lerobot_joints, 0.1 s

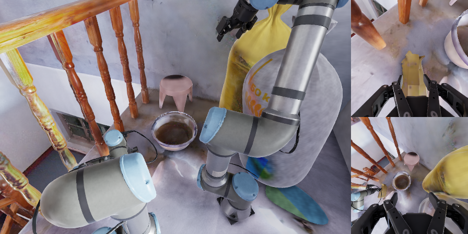R joints 46 -100 42 -50 -69 -43, 373 -354 722, 48 3 -88, 3 -100 -2, 87. L joints -89 -86 -139 -27 83 0, 431 141 99, 33 -14 -93, -4 -99 14, 62. Camera -278 136 997, 69 -28 -67, -37 -93 0
{"right_j1.pos": 45.7, "right_j2.pos": -100.5, "right_j3.pos": 41.7, "right_j4.pos": -49.6, "right_j5.pos": -69.4, "right_j6.pos": -42.8, "right_grip.pos": 100, "left_j1.pos": -89.4, "left_j2.pos": -86.3, "left_j3.pos": -138.8, "left_j4.pos": -26.6, "left_j5.pos": 82.7, "left_j6.pos": 0.0, "left_grip.pos": 71}

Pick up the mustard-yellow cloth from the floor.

{"right_j1.pos": 45.7, "right_j2.pos": -100.5, "right_j3.pos": 41.7, "right_j4.pos": -49.6, "right_j5.pos": -69.4, "right_j6.pos": -42.8, "right_grip.pos": 100, "left_j1.pos": -87.9, "left_j2.pos": -86.2, "left_j3.pos": -139.3, "left_j4.pos": -26.2, "left_j5.pos": 80.2, "left_j6.pos": 1.6, "left_grip.pos": 85}
